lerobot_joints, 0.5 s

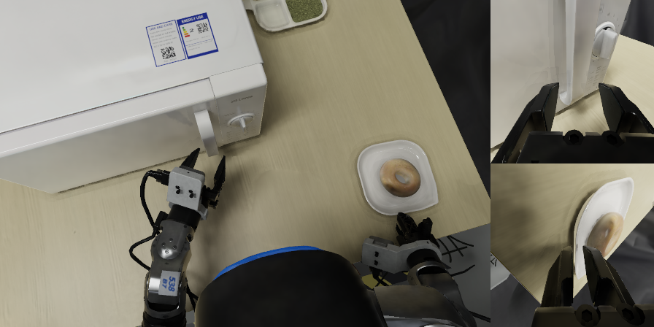R joints 54 -28 -4 -36 -59 9 14, 95 -280 28, 66 -22 -72, 72 -7 69, 11. L joints -3 17 -11 -43 -11 44 -9, 281 40 116, 81 -53 -25, -54 -84 2, 43. Camera 109 22 708, 24 -6 -97, -26 -97 0
{"right_j1.pos": 54.5, "right_j2.pos": -27.6, "right_j3.pos": -4.1, "right_j4.pos": -35.9, "right_j5.pos": -59.5, "right_j6.pos": 9.2, "right_j7.pos": 13.9, "right_grip.pos": 14, "left_j1.pos": -3.1, "left_j2.pos": 16.8, "left_j3.pos": -11.2, "left_j4.pos": -43.4, "left_j5.pos": -10.5, "left_j6.pos": 44.3, "left_j7.pos": -8.9, "left_grip.pos": 52}

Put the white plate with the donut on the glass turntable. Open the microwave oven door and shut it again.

{"right_j1.pos": 51.2, "right_j2.pos": -27.7, "right_j3.pos": -3.4, "right_j4.pos": -33.6, "right_j5.pos": -59.8, "right_j6.pos": 9.5, "right_j7.pos": 14.6, "right_grip.pos": 14, "left_j1.pos": -5.0, "left_j2.pos": 16.0, "left_j3.pos": -12.0, "left_j4.pos": -40.4, "left_j5.pos": -9.8, "left_j6.pos": 43.5, "left_j7.pos": -8.3, "left_grip.pos": 51}
